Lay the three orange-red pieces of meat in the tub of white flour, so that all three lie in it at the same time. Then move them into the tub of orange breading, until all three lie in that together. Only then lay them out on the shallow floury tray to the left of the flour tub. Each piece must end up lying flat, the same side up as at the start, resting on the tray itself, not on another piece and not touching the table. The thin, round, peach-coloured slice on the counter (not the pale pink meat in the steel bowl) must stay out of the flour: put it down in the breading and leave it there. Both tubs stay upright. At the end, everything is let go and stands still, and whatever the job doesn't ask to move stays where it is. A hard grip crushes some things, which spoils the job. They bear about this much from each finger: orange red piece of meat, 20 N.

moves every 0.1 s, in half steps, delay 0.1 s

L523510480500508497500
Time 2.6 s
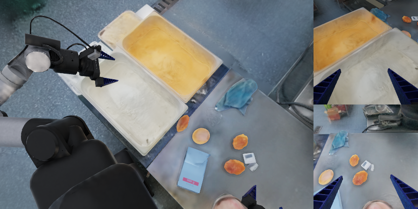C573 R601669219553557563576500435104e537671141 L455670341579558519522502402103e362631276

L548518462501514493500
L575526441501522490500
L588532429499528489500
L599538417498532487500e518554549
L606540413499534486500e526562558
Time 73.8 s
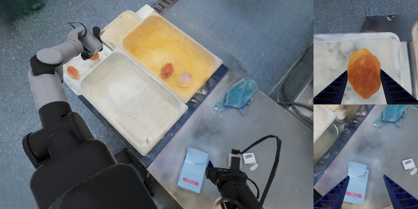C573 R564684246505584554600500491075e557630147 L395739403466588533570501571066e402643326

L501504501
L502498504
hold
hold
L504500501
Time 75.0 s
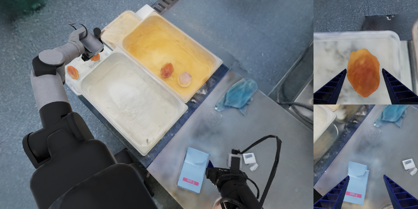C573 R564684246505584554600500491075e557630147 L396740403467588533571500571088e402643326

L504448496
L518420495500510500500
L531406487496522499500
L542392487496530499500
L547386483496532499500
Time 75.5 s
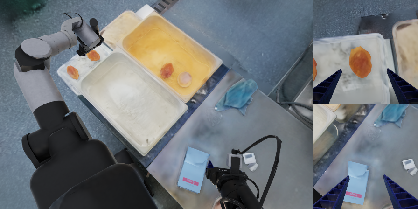C573 R564684246505584554600500491075e557630147 L401721402472589536577499563100e400625326

L565396476494534500500
L574408472494534503500
L589436464493534502500e553420478
L610450468496532499500e540448482
L621476461494532500500
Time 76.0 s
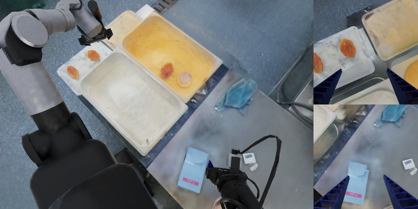C573 R564684246505584554600500491075e557630147 L423697396486591539593499536100e412594322

L627488461494534500500
L628498460493534499500
L627502461493534499500
L626502463494534500500
L626504463494532500500
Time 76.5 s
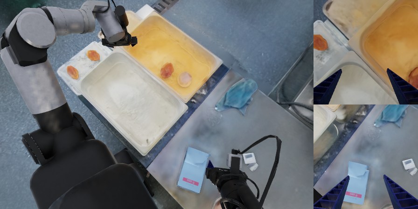C573 R564684246505584554600500491075e557630147 L457694387499593537600499506100e422592322

L626510463493532502500
L626514465494534503500
L622530467496532502500
L619544467494532500500
L602556471494530503500
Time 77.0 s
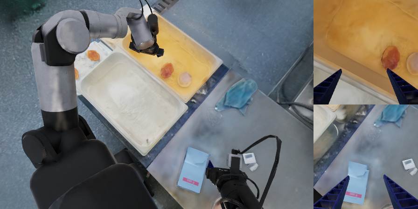C573 R564684246505584554600500491075e557630147 L491698377508595531597500474100e442595324

L589562476496526502500
L567566482496522502500
L552562488496518502500
L538552491499514501500
L529544491499512501500
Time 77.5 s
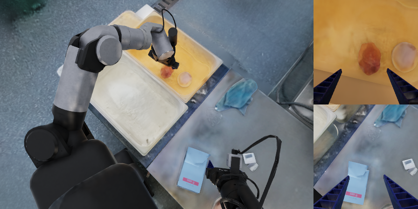C573 R564684246505584554600500491075e557630147 L511713372513596525588500453100e458607325

L514524494499506501500
L501508499
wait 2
L499502499
L499502499
L499504499
hold
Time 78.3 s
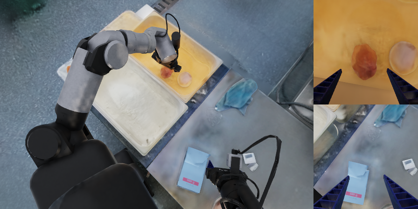C573 R564684246505584554600500491075e557630147 L514717371514596524587500450100e462612324

hold
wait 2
L500516500500500500495
L501532501500500500495
L500542503500500500494
L502544504499500499494
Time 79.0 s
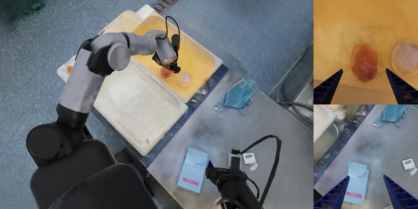C573 R564684246505584554600500491075e557630147 L514721371514596524586500450095e463615325

L502540504500500500494
L503534506500500500494
L504524504500500500494
L500516506500500500494
L501508501501500499494
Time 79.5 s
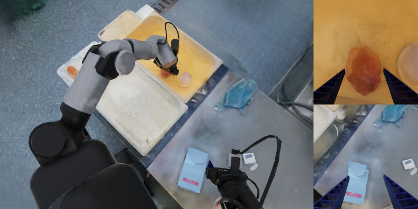C573 R564684246505584554600500491075e557630147 L515730372514596524586500449084e465622325

L500502500500498500494
L500500500500500500494e493504505
L503498503501500499494e493504505
L497500500500500500494
L497500500500500500494
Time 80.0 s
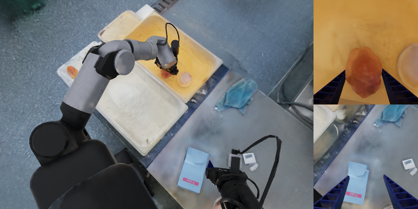C573 R564684246505584554600500491075e557630147 L515731372514596524586500450074e464623325

L499500501500500500494
L500500500500500500494
L500500500500500500495
L499500501500500500507
hold
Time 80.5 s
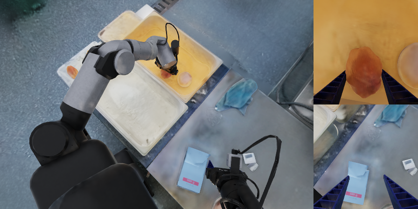C573 R564684246505584554600500491075e557630147 L515731372514596524586500449071e464623325

hold
hold
L499470501
L499440501
L509406502501490499500
L506390500500480500500
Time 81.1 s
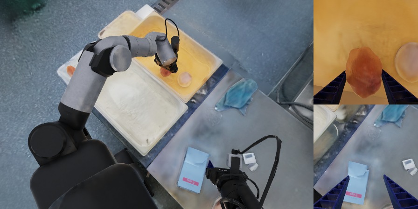C573 R564684246505584554600500491075e557630147 L514723372513596524587500451071e461617325

L476386503500476497500
L442392504500472497500
L400430504499470501500
L384462500500472500500
L367486501499472501500
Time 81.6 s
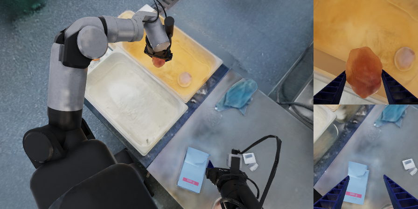C573 R564684246505584554600500491075e557630147 L498699373506596526597500475071e447600325

L371494499497472500500
L371498499499472499500e380502505
L370498498499472499500e367522501
L374500496497470497500
L391498498497474497500
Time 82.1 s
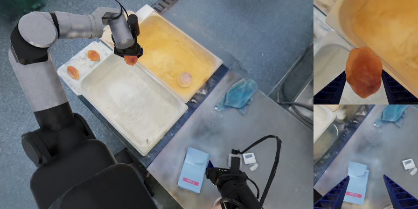C573 R564684246505584554600500491075e557630147 L461698375498597526600501503071e417600325

L439500496497484497500
L438498497498482493500
L393492505501474496500
L367500501498468496500
L370494506500470497500
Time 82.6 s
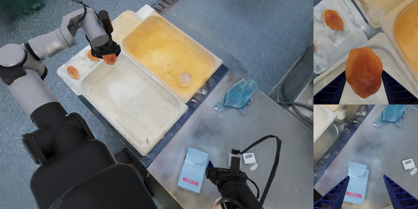C573 R564684246505584554600500491075e557630147 L433699375493597523597501525071e389627320

L369504505500468500500
L369510505500468500500
L377538505499470499500e464506459
L386564504499468499500e474510466
L425596499497470500500
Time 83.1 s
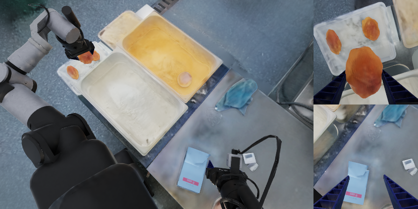C573 R564684246505584554600500491075e557630147 L400704376488597520586500551071e377635308

L469616499499470499500
L497610500500476497500
L501600499499480499500
L504582501500488500500
L506568503500494500500
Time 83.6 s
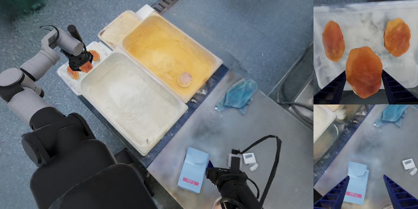C573 R564684246505584554600500491075e557630147 L392731376484597516572500570071e379645308

L506548503
L506534503
L504518504
L506506503
L504498504
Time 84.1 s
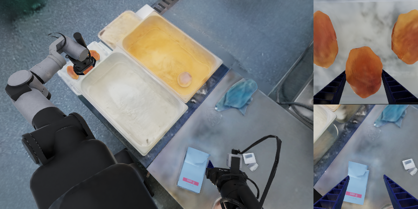C573 R564684246505584554600500491075e557630147 L392741376483597515570501571071e381650309

L504498504
L504498504
L504498504
L504500504
L503500503
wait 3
L500496500500500500520
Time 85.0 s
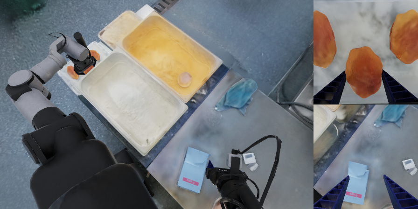C573 R564684246505584554600500491075e557630147 L393741376484597516570500571071e381650309

L500494500500500500520
L499470499500500500511
L497448497
L493420507503500503500
L489402512506498505500
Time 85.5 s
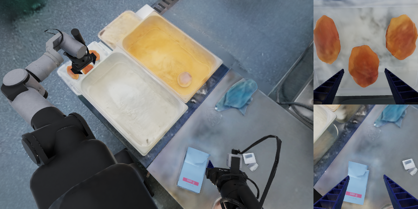C573 R564684246505584554600500491075e557630147 L393733376484597516570500571090e380646309

L480390522507498507500
L473388527506498508500
L470400530506498508500
L470416533507498507500
L472432528506498505500
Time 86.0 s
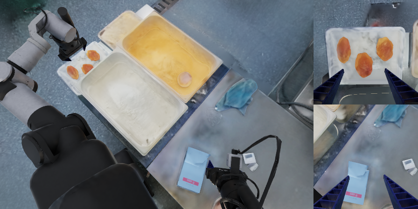C573 R564684246505584554600500491075e557630147 L387706383478595521569500572090e378634310

L476442524504498504500
L485470511
L494492500
L497500497
hold
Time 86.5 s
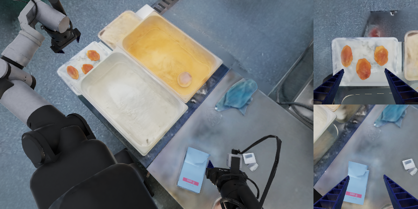C573 R564684246505584554600500491075e557630147 L383697387475594524569499572090e379630311

hold
hold
hold
hold
hold
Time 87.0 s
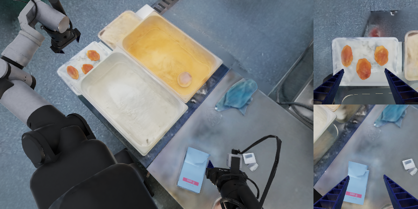C573 R564684246505584554600500491075e557630147 L383697387475594524569500573090e379630311

hold
hold
hold
hold
hold
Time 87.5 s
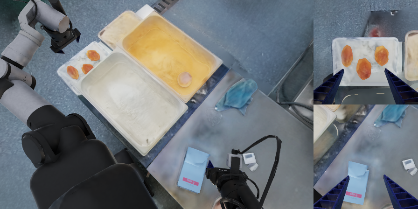C573 R564684246505584554600500491075e557630147 L383697387475594524569500573090e379630311

done
